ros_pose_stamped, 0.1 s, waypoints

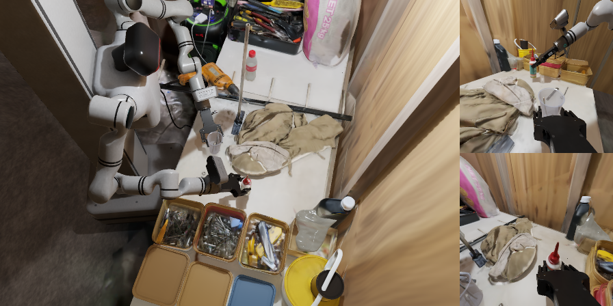R 373 -324 109, 76 21 -61, 27 -96 1, 38. L 270 -106 56, 22 -85 -47, -97 -25 0, 52. Camera 286 -801 1327, 3 45 -89, 100 -7 0
right_pose: {position: {x: 0.3733, y: -0.3238, z: 0.1090}, orientation: {x: -0.889, y: -0.127, z: -0.437, w: 0.055}}
right_gripper: {position: 0.0383}
left_pose: {position: {x: 0.2701, y: -0.1061, z: 0.0556}, orientation: {x: 0.680, y: -0.524, z: 0.407, w: 0.314}}
left_gripper: {position: 0.0516}

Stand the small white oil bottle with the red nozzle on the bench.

right_pose: {position: {x: 0.3057, y: -0.2871, z: 0.1031}, orientation: {x: -0.873, y: -0.213, z: -0.427, w: 0.103}}
right_gripper: {position: 0.0275}
left_pose: {position: {x: 0.2698, y: -0.1053, z: 0.0558}, orientation: {x: 0.681, y: -0.524, z: 0.405, w: 0.314}}
left_gripper: {position: 0.0459}
